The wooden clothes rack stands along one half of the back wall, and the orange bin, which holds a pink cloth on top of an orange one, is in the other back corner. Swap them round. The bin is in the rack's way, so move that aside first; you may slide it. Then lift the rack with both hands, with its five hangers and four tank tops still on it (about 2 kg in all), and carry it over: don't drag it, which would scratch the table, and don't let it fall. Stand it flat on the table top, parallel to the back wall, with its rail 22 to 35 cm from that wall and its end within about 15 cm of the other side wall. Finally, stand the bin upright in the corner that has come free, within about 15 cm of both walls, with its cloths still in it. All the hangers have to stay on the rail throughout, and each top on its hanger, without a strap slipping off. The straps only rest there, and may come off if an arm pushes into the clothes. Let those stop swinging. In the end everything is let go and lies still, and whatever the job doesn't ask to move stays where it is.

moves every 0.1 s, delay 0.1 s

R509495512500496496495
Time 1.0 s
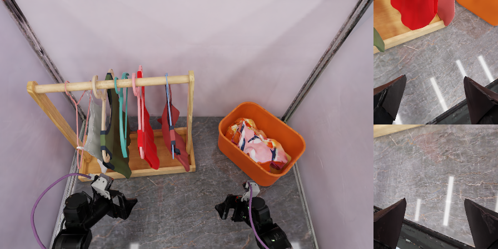C559 R542751306458560568587547513085 L449721308552544573586470458085

R517490523499491491495
R531480541499484485488
R535469553500476480491
R538466557502469478485
R539470554502464476491
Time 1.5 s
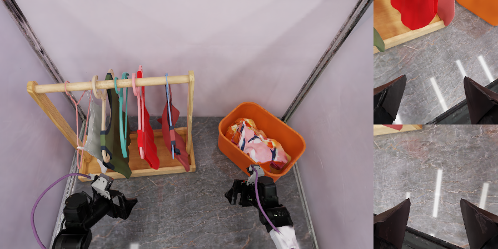C559 R555746324463572559593533517070 L449721308552544573586470458085

R541479551501462475485
R543490550499462474491
R543502547497464474486
R542510544496466475491
R537510534497471478490
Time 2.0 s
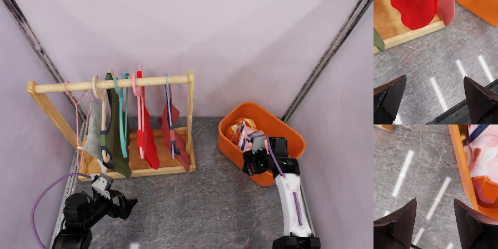C559 R570743347466582546587510548051 L449721308552544573586470458085

R533508527498476481495
R522503511499483487500
R513497501499489492500
R507495495500493495500
R504493496500496497500
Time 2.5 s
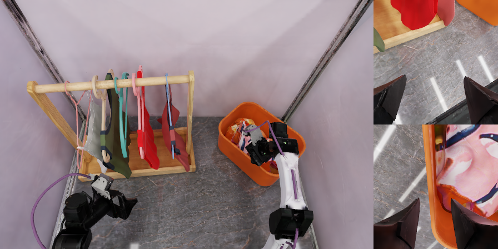C559 R579748356471589535574498567044 L449721308552544573586470458085

R503493499501497498500
R503493499
R502494500
R502497499
hold
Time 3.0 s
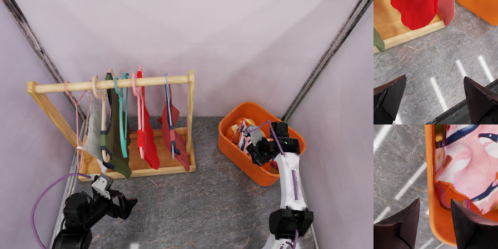C559 R579746356472589535572496569044 L449721308552544573586470458085

hold
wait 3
R494513506
R490525510
R489530511
R488534512
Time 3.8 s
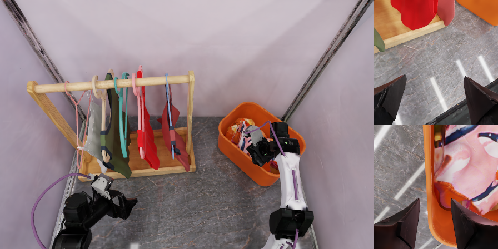C559 R580750356472589535572496569044 L449721308552544573586470458085

R486530514
R485528514
R486527512
R487524510
R489519508
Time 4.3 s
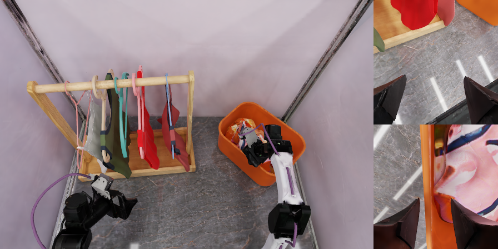C559 R577757360472589535572495570044 L449721308552544573586470458085

R490517506
R490516505
R490518504
R489519504
R489520503
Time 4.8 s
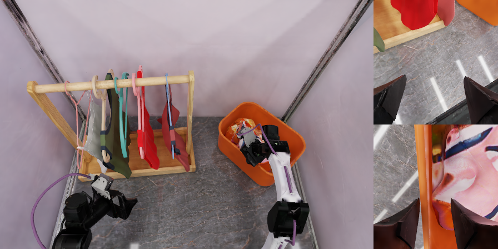C559 R576760361472589536572494569044 L449721308552544573586470458085

R490517502
R491514501
R492511500499501501460
R492510500499500501460
R492510500499500501468
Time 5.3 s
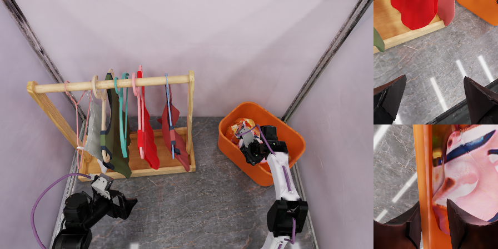C559 R575762362472589536572495569020 L449721308552544573586470458085

R495508501500501500493
R496508501499501500493
R496508501499501500493
R496508501
R496508501
R496508501
R496508501
R496508501
R496508501
R496508501
R496508501
R497503493499499500493 L494503500500497501500
R499498484499496500493 L487505500501494502500
R498498469499493500493 L476510499502490504495
R497497455499489500493 L468514499502486506495
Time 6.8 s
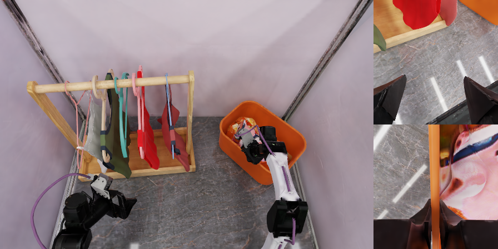C559 R575762362471588537572494569008 L447722309549545574587470461085

R497497435497484500493 L460515497504483509492
R497496423496480500493 L455517497504481511495
R495496416496477501493 L450520498504479512493
R494496413497476501493 L447521498504478512495
R492495412497476502493 L447521499505479512492
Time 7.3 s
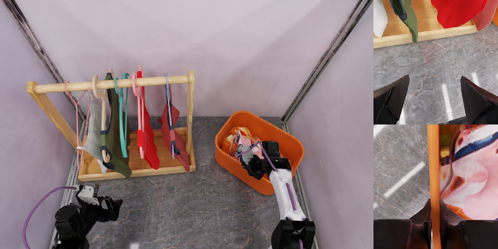C559 R574762342467588533559492581008 L431728307525546585596479484074

R490495412497476502493 L447517500506479513495
R487495413497475502493 L447513502508480514493
R484495413497475503493 L447511503508480515500
R479494415498474503493 L443509509510482515492
R475494416498474504493 L440507515512483515495
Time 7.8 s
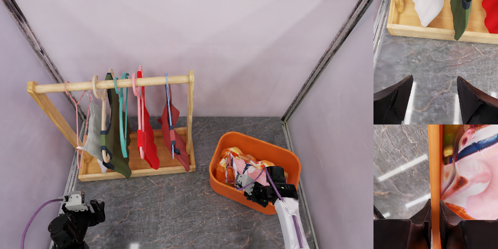C559 R572762309462590520535494593008 L410740305491546589598491515064

R466494420498474505493 L440502527515490514492
R457494423498473506493 L443497537518496513500
R448494434499476506493 L448491548519503512494
R444493445499479506493 L454485554521508511500
R446493460499487506493 L463478560522511512500
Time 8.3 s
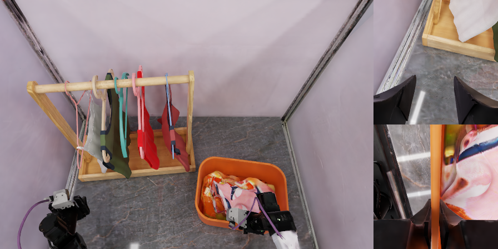C559 R558761283458591507505495600008 L389749315478537590596494527054

R451494472499494505493 L470473564522512512500
R455495482500501504493 L480472564520512511500
R456496489501504504493 L487467564519512510500
R453495491502505504493 L491460560518511510500
R449495493502505505493 L491457554517509509500
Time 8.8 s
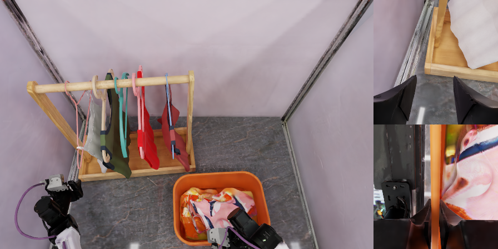C559 R542761272458591499493498600008 L380752336487527595599495515054

R440494494503506505493 L494462542514507508500
R432492493502506506493 L497468533512506506500
R428492494502507506493 L499473522509504504500
R426493496502507507493 L500476514508503504500
R435494497503506508493 L500477510507502503500
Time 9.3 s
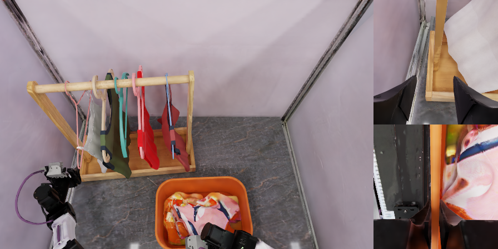C559 R524762268460592501495497600008 L378748346491520598600498510054

R444496497503505507493 L500479508507502503500
R457497498502504506493 L500480508506502503500
R466497500502503505493 L500480508506502503500
R476497501502502505493 L501483507505502502500
R484497502502501504493 L501489504504502501500
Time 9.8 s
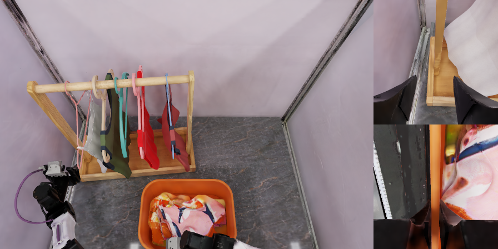C559 R508762266458591503500496600008 L378744348491515598600500509054

R487497502502500504527 L501496502
R488498502502500504527
R488497502502500504524 L500502499
R492496501502500503500 L499502499
R495496501
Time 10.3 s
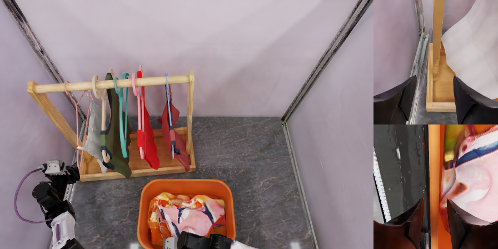C559 R506762266456590504500495600033 L379743349493513599600500507054

R497497500
R499497501
R499497500
R499497500
R499497500
R499498500
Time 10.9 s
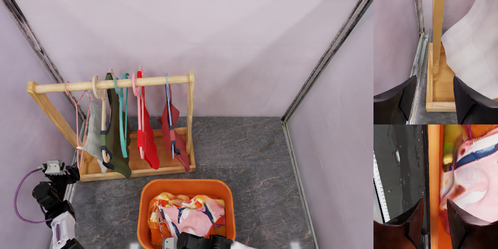C559 R505762266455589505500494600033 L379743349493513599600500507054

hold
hold
hold
R501485501499501500500
R501469502499503500500
R502446508500508501506
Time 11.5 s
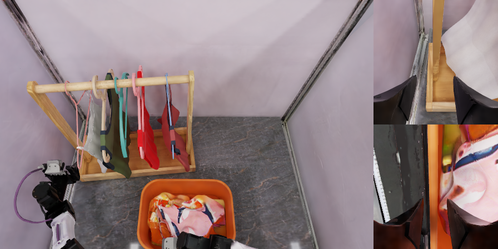C559 R504759266454589506501494600033 L379743349493513599600500507054

R506433513500512500506
R513449532503520502507
R518470548506526504500
R523497564508531506500
R521504569510532510500
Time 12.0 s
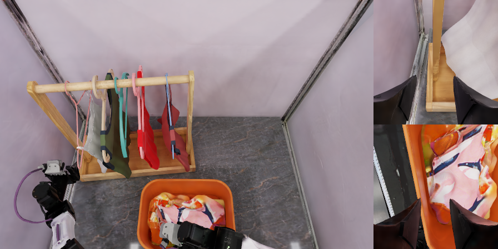C559 R502737278447582521523490597041 L379743349493513599600500507054

R514504571513532516500
R507500573515531520500
R502497576517531522505
R500495578518531523505
R500493579519532523506
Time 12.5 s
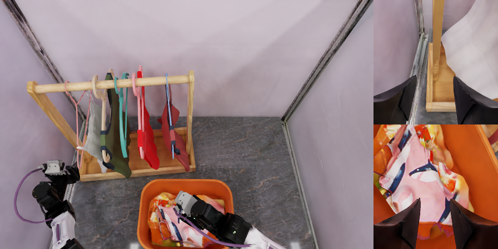C559 R507741300449571548555484582043 L379743349493513599600500507054

R501491579519532524500
R502491580519533524500
R503494581519533523500
R505496581519533523500
R507496582520534523500
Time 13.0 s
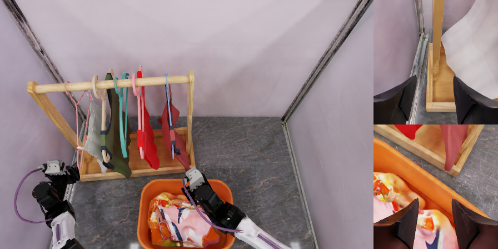C559 R507741330460546580586488550047 L379743349493513599600500507054

R509497583521532520500
R510500583523531517500
R511499572521526512500
R510492562520522510500
R509477542517515509500
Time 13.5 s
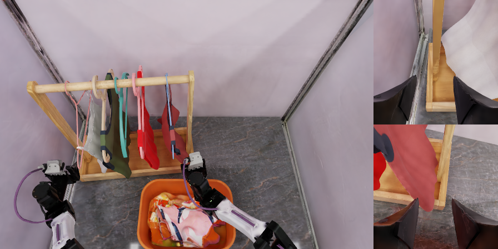C559 R508752356484528595598493519047 L379743349493513599600500507054

R509469526515510508500
R510472514511506505500
R510480509508504503500
R510486507505503501500
R510488506504503500500
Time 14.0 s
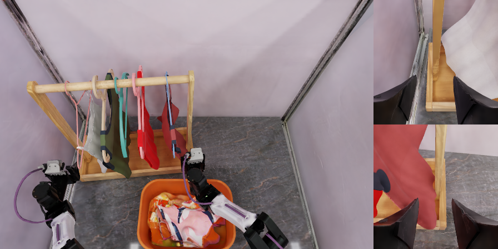C559 R507747361488517598599499512047 L379743349493513599600500507054

R509491505503503500500
R506493503
R503494501
R501496500
R500497499
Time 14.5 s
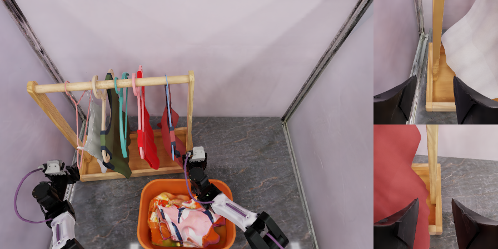C559 R509745363491515599600498509047 L379743349493513599600500507054

R500497499
R500497499
R500497499
R500498499
R500498499
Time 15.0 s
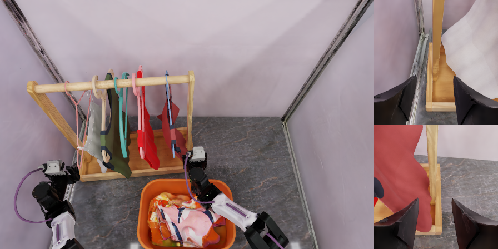C559 R509745363491515599600498509047 L379743349493513599600500507054

R500498499
hold
hold
hold
R500502500
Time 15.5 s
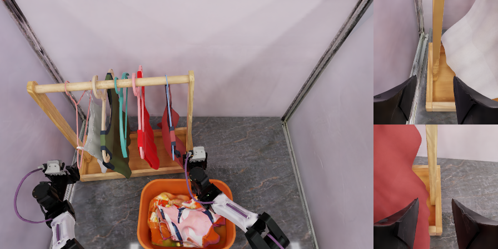C559 R510744363491514599600498509047 L379743349493513599600500507054

R500502500
R499502500
R500502500
R500502500
R500502500
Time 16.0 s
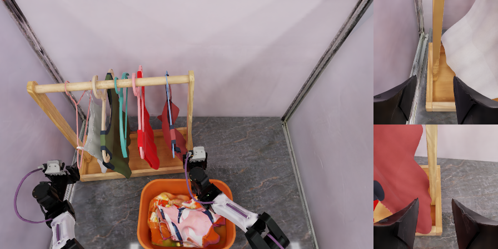C559 R510744363491514599600498509047 L379743349493513599600500507054

R499502500
R500502500
R500502500
hold
hold
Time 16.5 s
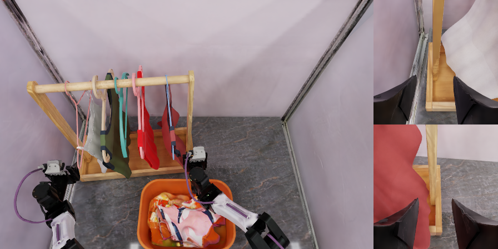C559 R510744363491514599600498509047 L379743348493513599600500507054

hold
hold
hold
hold
hold
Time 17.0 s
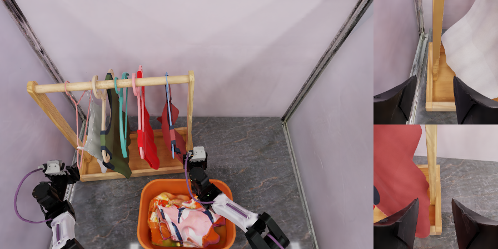C559 R510744363491514599600498509047 L379743348493513599600500507054

hold
hold
hold
hold
hold
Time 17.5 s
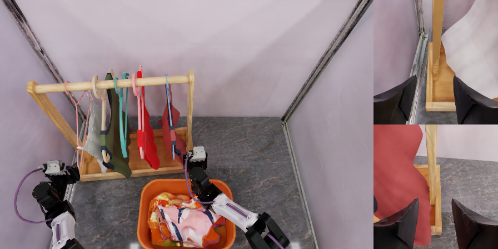C559 R510744363491514599600498509047 L379743348493513599600500507054

hold
hold
hold
hold
hold
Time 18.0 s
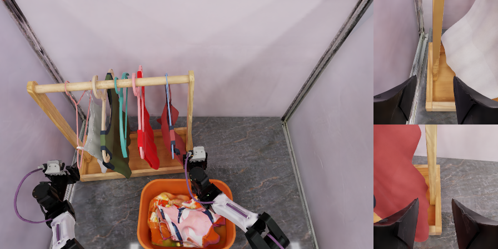C559 R510744363491514599600498509047 L379743348493513599600500507054

hold
hold
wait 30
R498500512 L500499513
R497500525 L499499525500498500500
R495499539 L497498539500498500495
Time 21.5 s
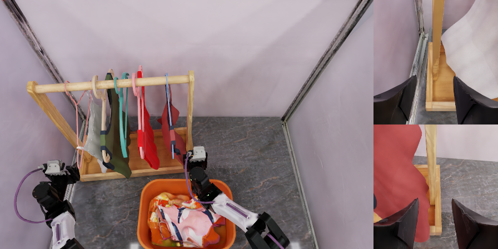C559 R510743365492513599600499509047 L379745350493515599600499507054

R493503547 L495490549502497501495
R493507539498498498500 L492483544504497502500
R492508536498497497500 L491482542504496502500
R491508534498497497500 L491483541504496502500
R491506533499497497500 L491483539504496502500
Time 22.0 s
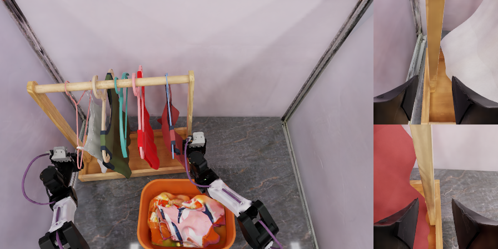C559 R509743381492513599600501507047 L378746365492517598600499508049

R493507530499498497500 L493485535504497501500
R495508520498498496500 L494487525503498501500
R496507513498498496500 L494487518503498501500
R496506506498498496500 L496487512503499501500
R497505503499498497500 L498487509
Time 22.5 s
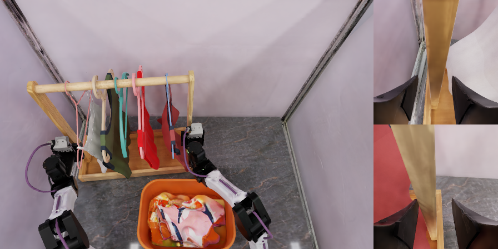C559 R507743389492513599600501508047 L377746373489516598599500511049

R497506502499499497460 L499488508503500500460
R498507502499499497460 L499488508503500500460
R498506502499499497463 L500488507503500500462
R502507503499501497484 L496488507503499501485
R502506503499501498484 L496488506503499500485
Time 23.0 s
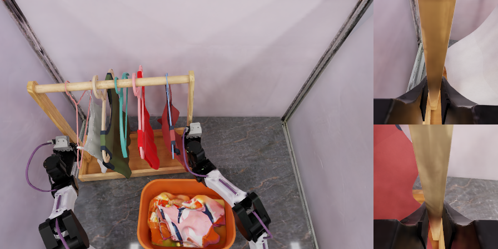C559 R506743389489513599599500511016 L377746374490516598599500510016

R502506503499501498484 L496488506503499500485
R502505502 L497488503503499500490
R502505501 L497487502503499500490
R502496501 L498479502504499500490
R502488501500500498490 L498471502505499500490
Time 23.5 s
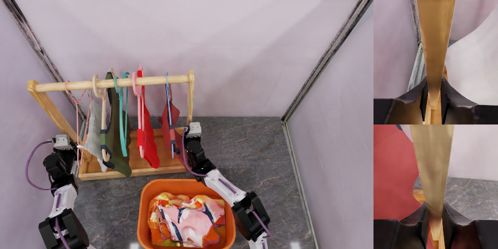C559 R506743389490513599599500510016 L377746375491517598600500510016

R502476500501500498490 L499458502506499500490
R502463500503500499490 L499446502508499501490
R502456500504500499490 L499439501510499501490
R502448499506500500490 L499431501512499502490
R502449499507500500490 L499432500514499503490
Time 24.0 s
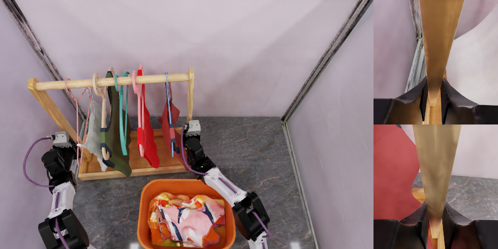C559 R506742390491518598600498510016 L377745375491524597600498510017

R502450499509500500490 L499434500515499503490
R502451499510500501490 L499435499517499504490
R502452499511500501490 L499435499517499504490
R502451499511500501490 L499435499517499504490
R502452499511500501490 L499435499517499504490
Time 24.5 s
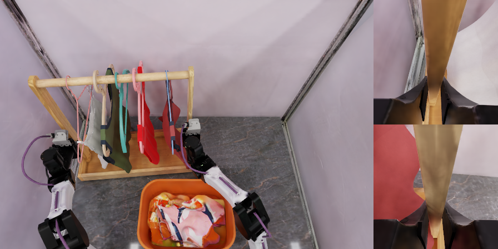C559 R506742390491520598600498510016 L377745376491526596600498510017

R502452499511500501490 L500436499517499504490
R502453499511500501490 L499437500517499504490
R502455499511500501490 L499438501518499504490
R502457499510500502490 L499440503518500505490
R502459499510501504490 L498442505519500506490
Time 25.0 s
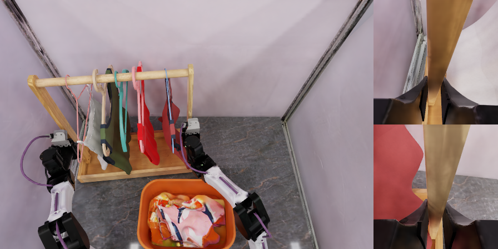C559 R506740390490519598599495511017 L377743373489528595599495512018

R502464500509501505490 L498446507518501507490
R501474501507501505490 L497453509517501507490
R500485502505501505490 L496463510515501507490
R499496502502501504490 L495473509512501507490
R499503502500501504490 L495482508510501507490
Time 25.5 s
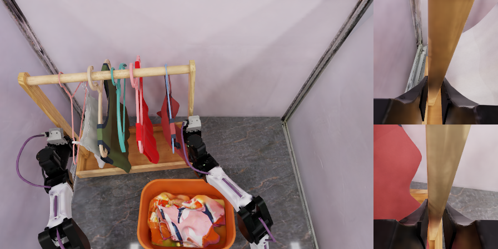C559 R506729390490511599599494511017 L378733374489520597599495512018

R499506501499501504490 L495484507509501506490
R499506501499501504490 L496484507509501506490
R500506502499501504490 L496484507509501506490
R500506502499501503490 L497484507509501506490
R500506502499501503490 L497484508509501506490
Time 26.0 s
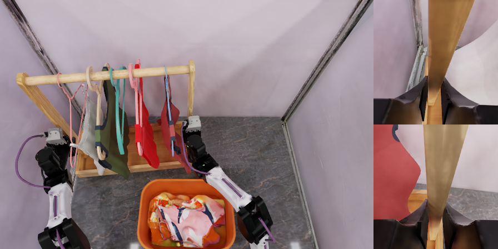C559 R506729389490511599599496511017 L378733374489520597599495512018

R501505502 L497484508509501506490
R501505502 L497483508509501506490
R501505502 L497483508509501506490
R501505502 L498483508509501506490
R501505501 L498483508509501506490
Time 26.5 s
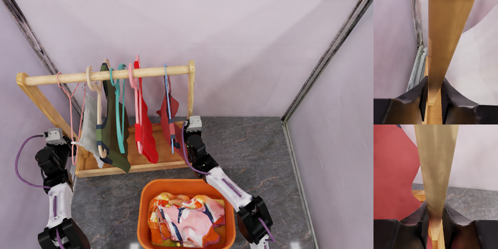C559 R506729389490511599599498510016 L377733373489520597599495512018

R501505501 L498483508509501506490
R500505501 L497482507509500506490
R500505501 L497481507510500507490
R500505501 L497479506510500507490
R500504501 L497478506510500507490
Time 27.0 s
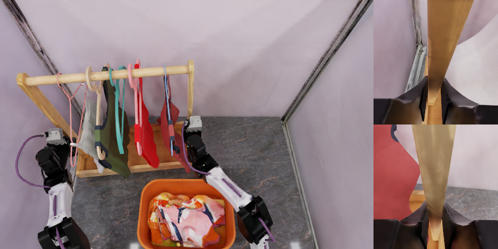C559 R506729389490511599600498510016 L378734374490520597599494511018

R500504501 L497478506510500507490
R500504501 L496478506510500507490
R500504501 L497478506510500507490
R500504501 L497478506510500507490
R500504501 L497477506510499507490
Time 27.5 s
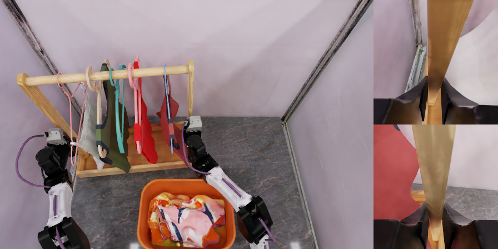C559 R506730389491511599600498510016 L378735374490521597599494511018

R500503501 L497477506510499507490
R500502501 L497476506510499506490
L497476506510499506490
L497476506511499506490
L496476505510499506490
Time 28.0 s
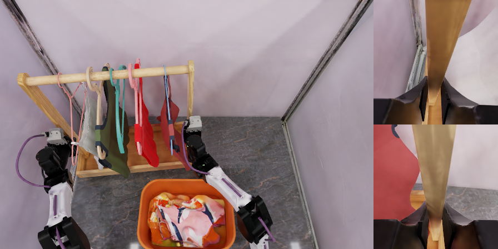C559 R506730390491511599600498510016 L378735374490521597599495511017

L496476505510499506490
L496476505511500506490
L496476505511500505490
L496476505511500505490
L496476505511500505490
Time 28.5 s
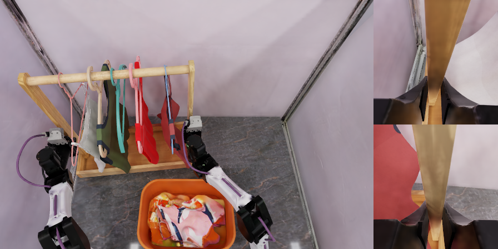C559 R506730390491511599600499510016 L378735374490521597599496511017

L496476505511500505490
L496476505511500505490
L496476505511500505490
L496475505511500505490
L496474506511500505490
